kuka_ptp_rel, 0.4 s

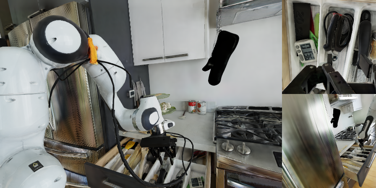R joints -9 5 -14 -142 -19 155 -11, 459 -210 -8, 5 -20 -98, -6 98 -21, 48. Camera -137 -413 454, 87 46 -17, 45 -89 -9

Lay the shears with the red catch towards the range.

PTP_REL {A1 0.15, A2 1.36, A3 -0.70, A4 0.09, A5 -1.36, A6 0.47, A7 3.00}
GRIP(47.2)
